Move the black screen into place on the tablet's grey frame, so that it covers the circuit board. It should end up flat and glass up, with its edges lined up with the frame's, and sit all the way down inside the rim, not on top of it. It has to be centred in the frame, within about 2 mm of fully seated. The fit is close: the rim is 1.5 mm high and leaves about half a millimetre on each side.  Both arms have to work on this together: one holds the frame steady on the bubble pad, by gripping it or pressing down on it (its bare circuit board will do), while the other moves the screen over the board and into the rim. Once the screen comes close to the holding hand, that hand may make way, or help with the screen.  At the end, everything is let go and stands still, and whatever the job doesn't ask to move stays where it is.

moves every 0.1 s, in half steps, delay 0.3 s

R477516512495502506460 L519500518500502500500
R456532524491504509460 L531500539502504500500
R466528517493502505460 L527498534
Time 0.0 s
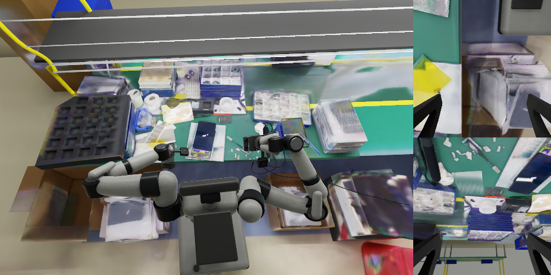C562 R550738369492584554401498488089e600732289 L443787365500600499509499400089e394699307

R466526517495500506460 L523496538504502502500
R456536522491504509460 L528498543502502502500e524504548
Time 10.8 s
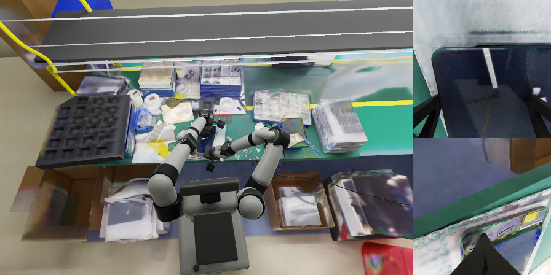C562 R491816384458588520413454516000e568708355 L494815428499600496477496403090e473717355

R485500469e510514495 L497504490
R491518493 L497504492
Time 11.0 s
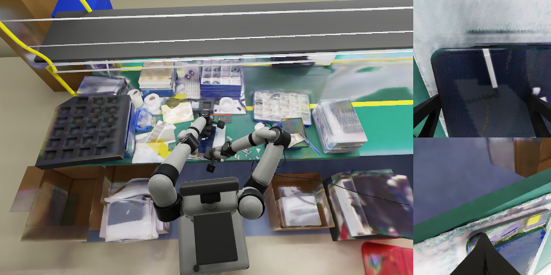C562 R493815381460590519412457518000e569706355 L494815428499600496477496403090e474716355

R494512518 L495504488
R495504516 L495504484
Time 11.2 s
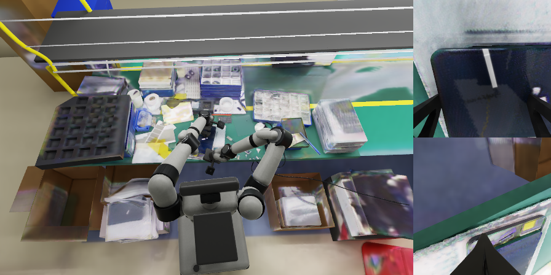C562 R492814377460590518412457518000e569706354 L494815427499600496477496403090e474716355

R493496509 L494504479500500500500
R493494509 L492504475
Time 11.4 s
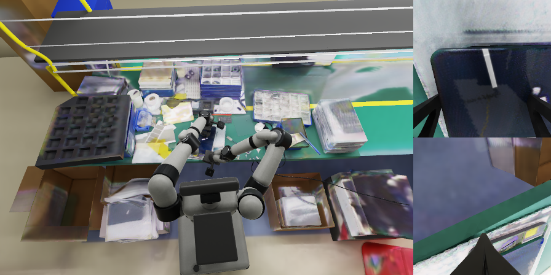C562 R492817377460590519412457519000e569708355 L494815427499600496477496403090e475714355

R495494510 L492504471500500500500e525482492
R495494510 L492508473494498499500e500484504
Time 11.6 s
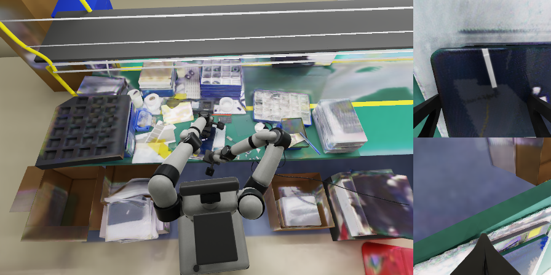C562 R491817377460590519412457518000e569709355 L493815426499600497476497403090e478712354

R495494510 L495508484
R495494510 L495508488
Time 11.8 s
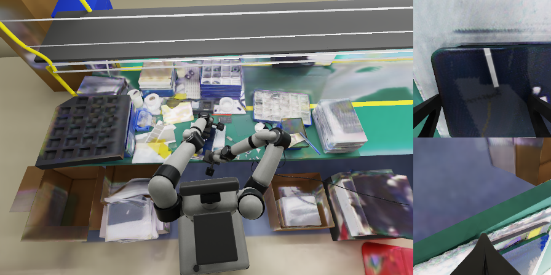C562 R491817377460590519412457518000e569709355 L493815425499600498476498403090e480710354

R495494508 L495508490
R495494508 L495508490
